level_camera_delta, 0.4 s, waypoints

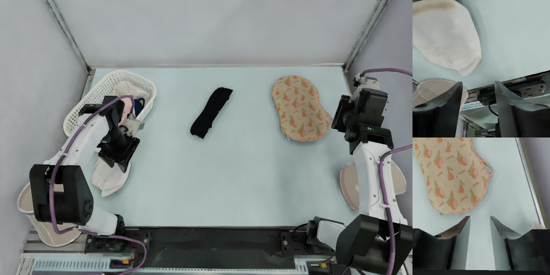R 401 746 498, 21 60 77, 97 0 -26, 28. L -306 846 398, 0 100 1, 91 1 -41, 43. Camera 963, -2 86 51, 100 2 0

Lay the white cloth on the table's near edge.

R500500500499501500500 L471503502497503501501
